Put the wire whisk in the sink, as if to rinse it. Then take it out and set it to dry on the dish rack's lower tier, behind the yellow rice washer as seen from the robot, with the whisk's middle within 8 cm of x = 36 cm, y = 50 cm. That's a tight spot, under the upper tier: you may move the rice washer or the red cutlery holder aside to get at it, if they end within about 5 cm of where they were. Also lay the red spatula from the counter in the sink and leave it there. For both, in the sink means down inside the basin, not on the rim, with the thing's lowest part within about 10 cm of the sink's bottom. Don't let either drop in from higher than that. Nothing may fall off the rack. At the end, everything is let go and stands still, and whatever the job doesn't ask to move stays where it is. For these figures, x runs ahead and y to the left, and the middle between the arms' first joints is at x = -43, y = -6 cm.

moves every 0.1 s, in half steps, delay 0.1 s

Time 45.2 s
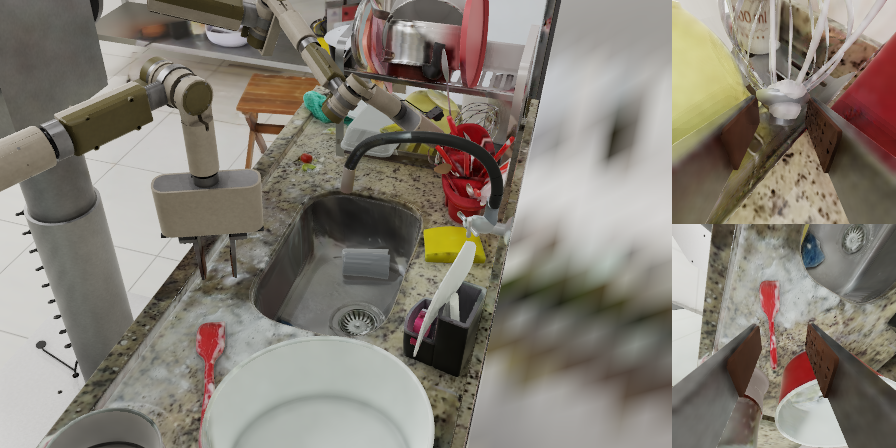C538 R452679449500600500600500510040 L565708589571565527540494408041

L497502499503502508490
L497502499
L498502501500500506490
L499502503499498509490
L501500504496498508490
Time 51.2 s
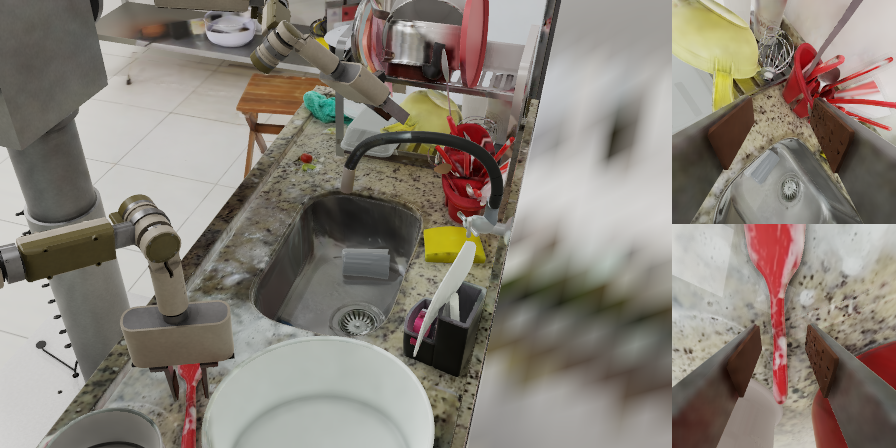C538 R440718420500600500599500510040 L532680572572568515547468418051

R496524495
R497528499
R498528501
R498516501500500500460
R498504501500500500460
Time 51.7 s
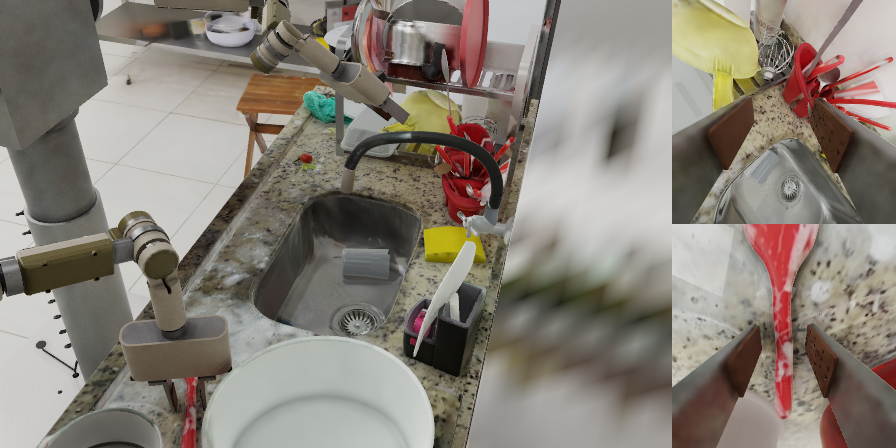C538 R439724419500600500599500510030 L532680572572568515547468418051

R500500500500500500481
R500500500500500500484
R500500500500500500484
R500500500500500500484
R502476518
R503454539
R512440564499498496490
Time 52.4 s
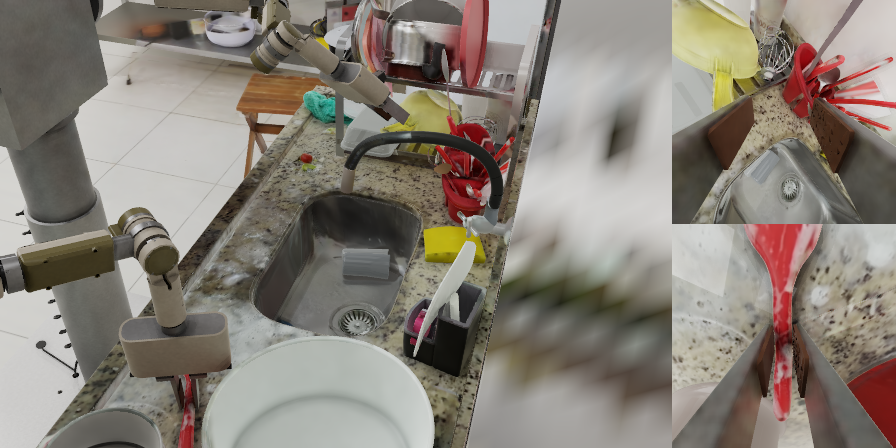C538 R439721421500600500600500510016 L532680572572568515547468418051

R517436579500498494490
R521436586502498493490
R524438587500498494490
R523438590499498492490
R523438590501498491490
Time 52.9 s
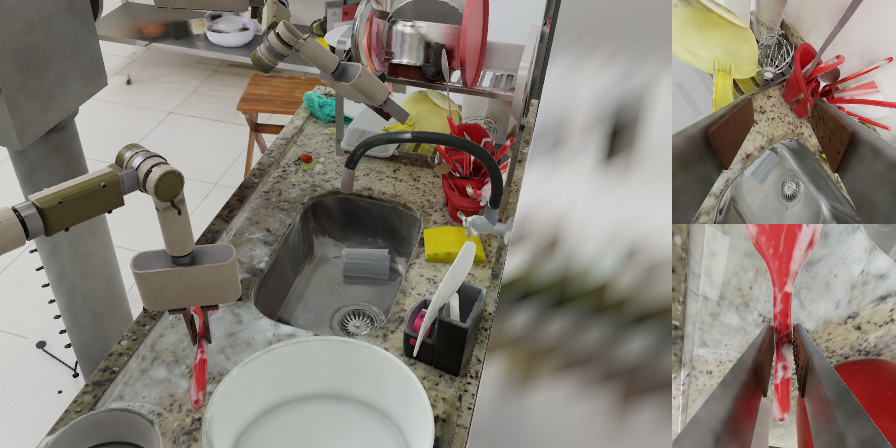C538 R443705442505600500599495510016 L532680572572568515547468418051

R522440588502496493490
R522440588500496494490
R523440590499498492490
R521440590501498491490
R521438590501498491490
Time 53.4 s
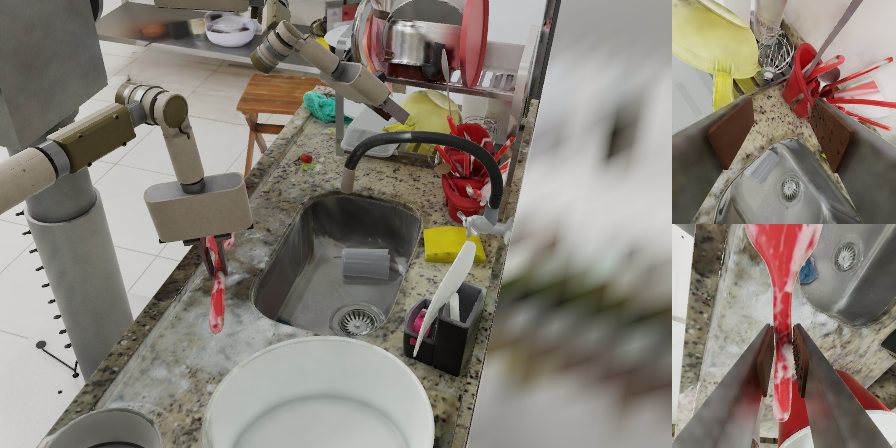C538 R449690466511599501599489511016 L532680572572568515547468418051

R522438588499498492490
R519446578500498494490
R515456567501498496490
R508476535
R504492511
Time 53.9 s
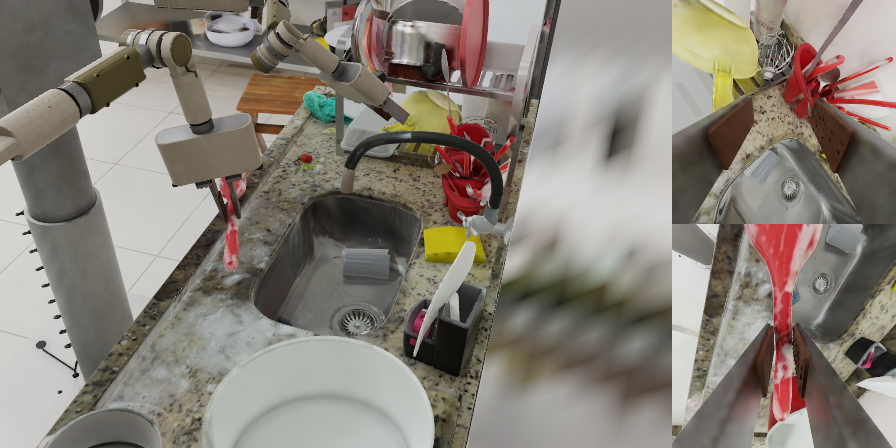C538 R453677485517599502598483512016 L532680572572568515547468418051

hold
hold
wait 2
R508504504
R532520512505500496490
R564542525509500495490
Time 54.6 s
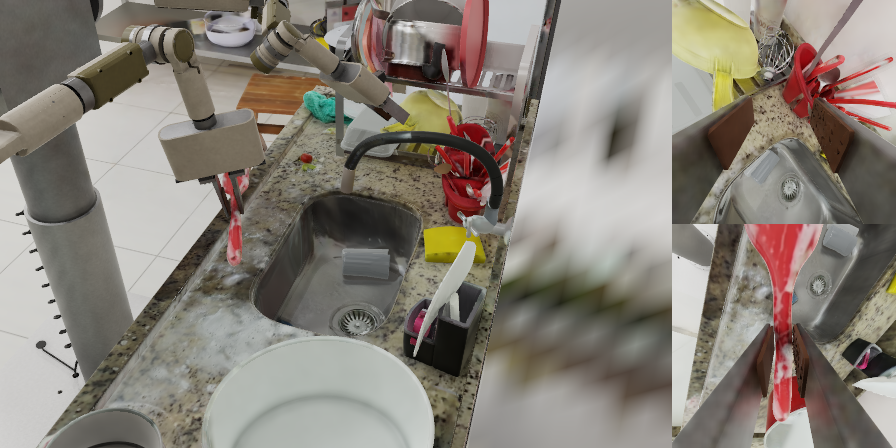C538 R455677486518598503598482511016 L532680572572568515547468418051

R588568533511500494490
R602592539510500492490
R608616537510500492490
R605636534507500491490
R591652525504500492490
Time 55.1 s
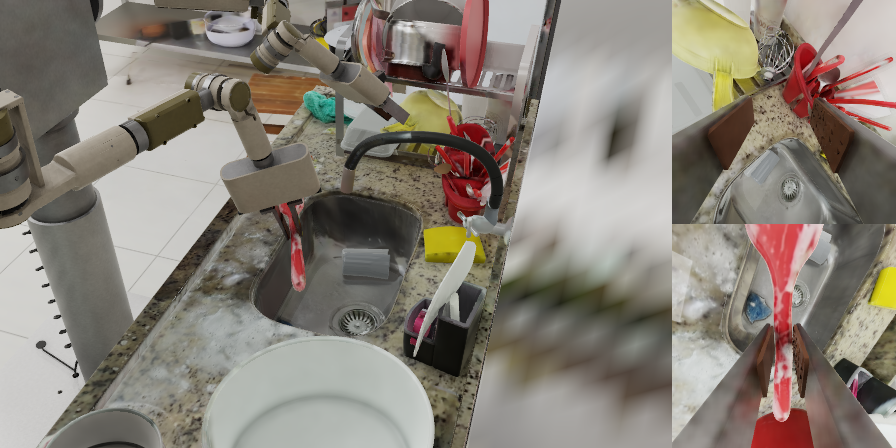C538 R482699494526596511596473509016 L532680572572568515547468418051

R573664521499498492490
R552666516495498493490
R528660514494496496490
R510646511492494496490
R497624510491494499490
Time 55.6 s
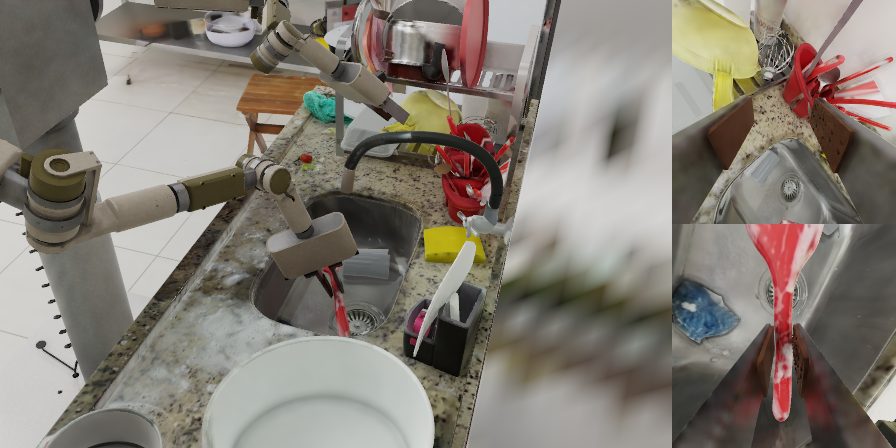C538 R499739497533594509593466513016 L532680572572568515547468418051

R488592508494494500490
R490554508
R495522504
R499504503
hold
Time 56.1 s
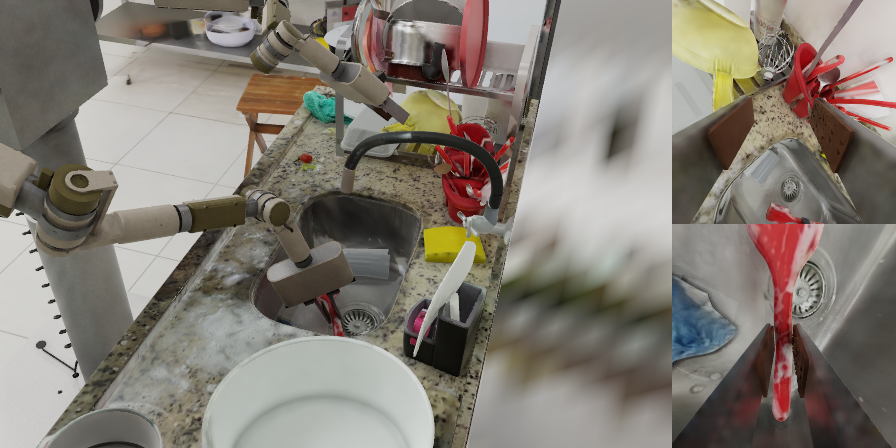C538 R497756498533594507593466517016 L532680572572568515547468418051

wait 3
R499510498
R500520500
R498526501
R498526501
R498524501
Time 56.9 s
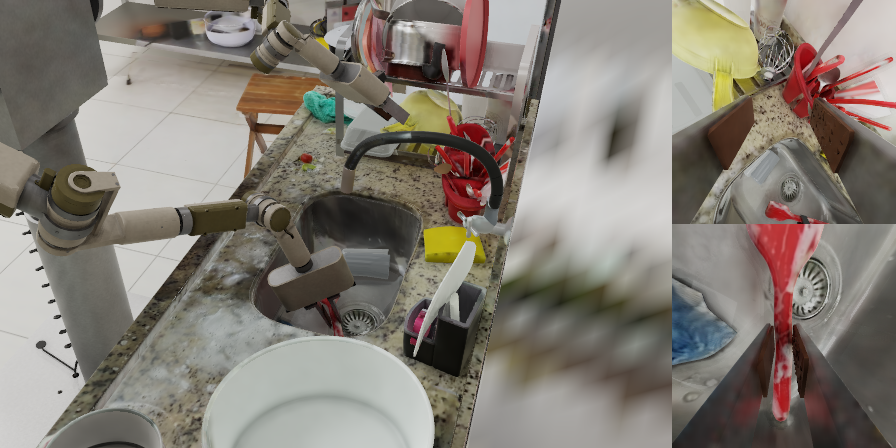C538 R497760498534594507592466517016 L532680572572568515547468418051

R499524503
R499524503
R498524501
R498524501
R498524501
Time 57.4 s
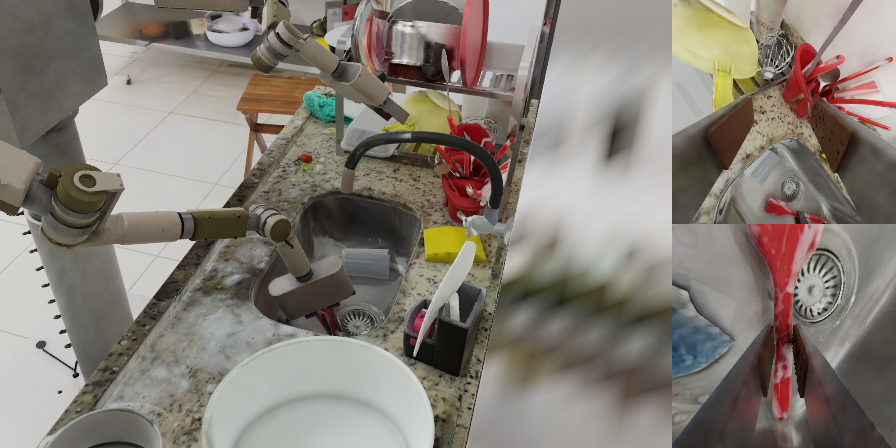C538 R498766497534594507592466517016 L532680572572568515547468418051

R499514503500500500520
R500504500500500500520
R500500500500500500511
hold
hold
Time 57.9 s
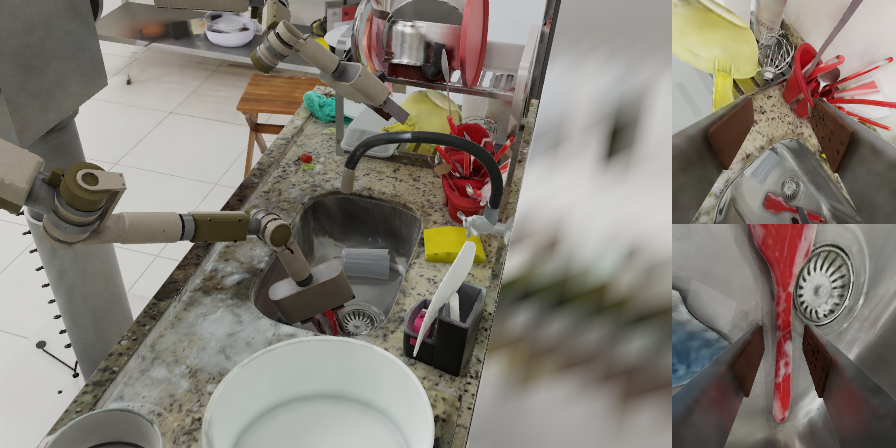C538 R497768498534594507592466517035 L532680572572568515547468418051

hold
R489470498
R477438495
R472412486
R468398486
R468392486
R468392486
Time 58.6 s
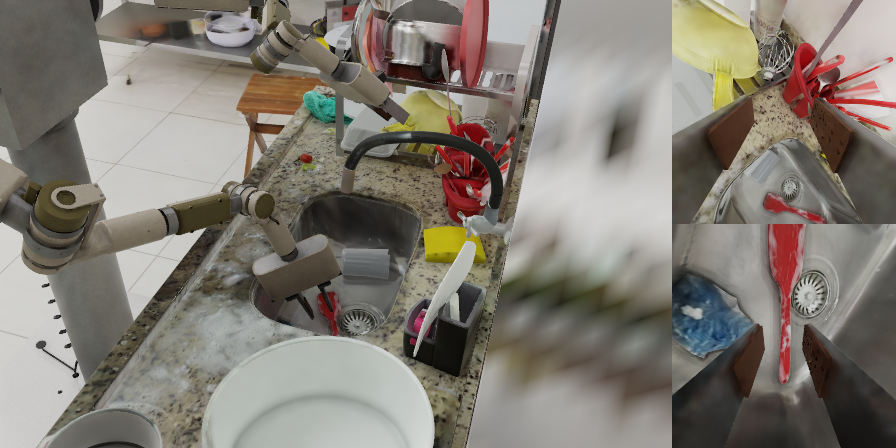C538 R490749498533594507593466517035 L532680572572568515547468418051

R468392486
R468392486
R470390487498500505500
R472388486497502510500
R476386485498504511500
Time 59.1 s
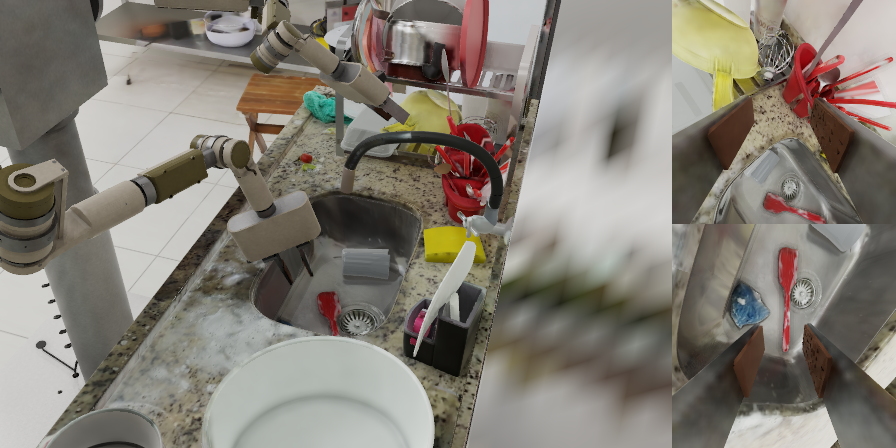C538 R480721495530595506594469517035 L532680572572568515547468418051

R478386484497504516500
R485398486497504516500
R488412489498502511500
R494452494498502507500
R501484497
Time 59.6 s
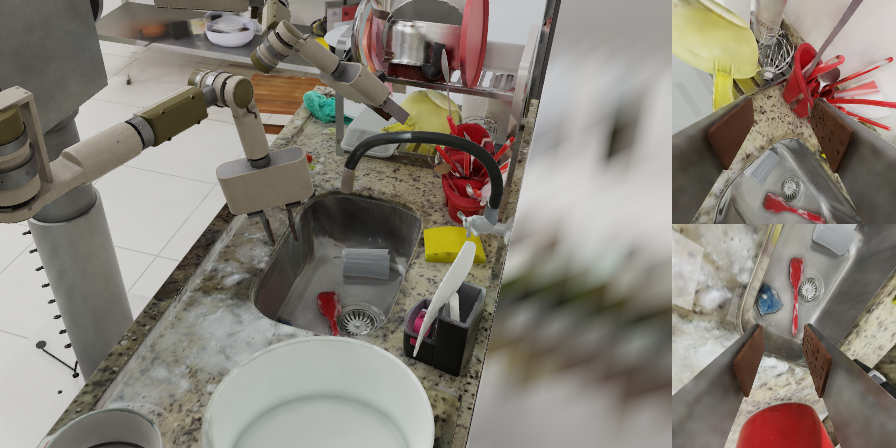C538 R474697491518598503597482514035 L532680572572568515547468418051

hold
hold
hold
hold
hold
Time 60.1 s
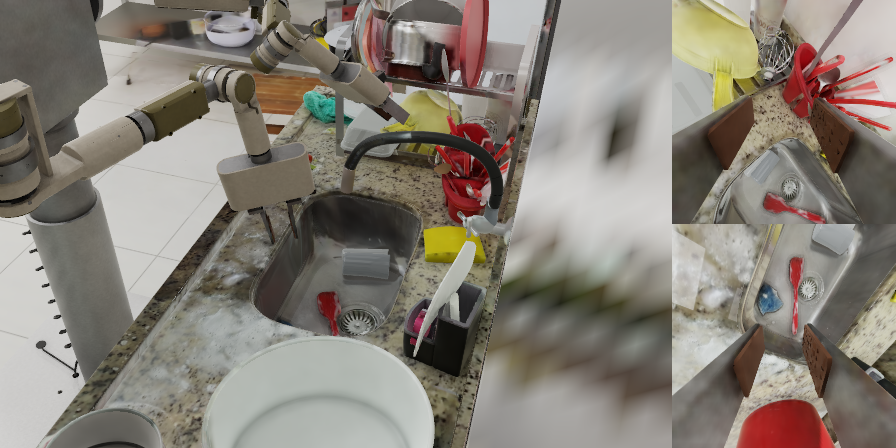C538 R474696491517599503598483514035 L532680572572568515547468418051

hold
hold
hold
hold
hold
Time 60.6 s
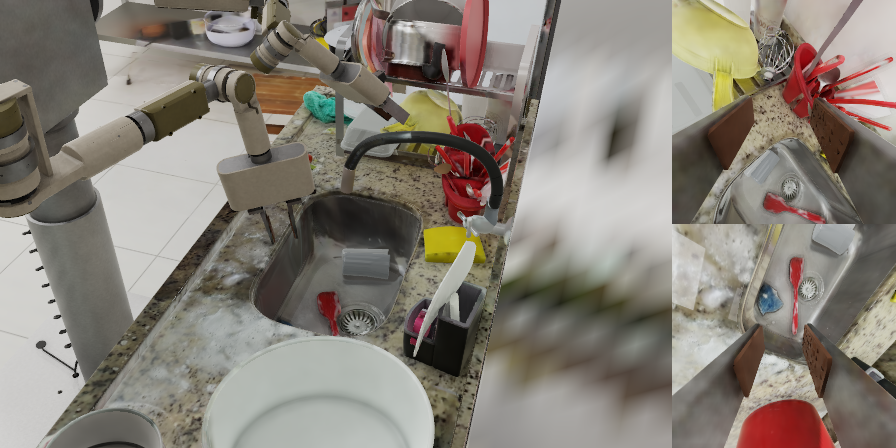C538 R474696491517599503597483514035 L532680572572568515547468418051

hold
hold
hold
hold
hold
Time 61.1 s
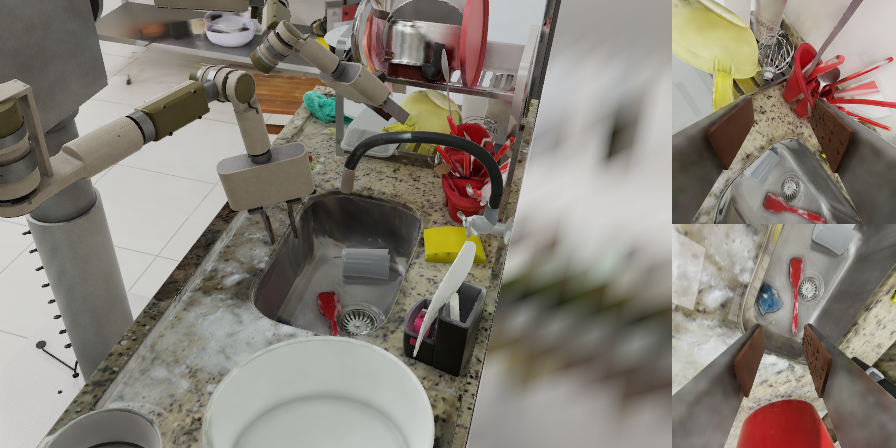C538 R474696491517599503597483514035 L532680572572568515547468418051

done
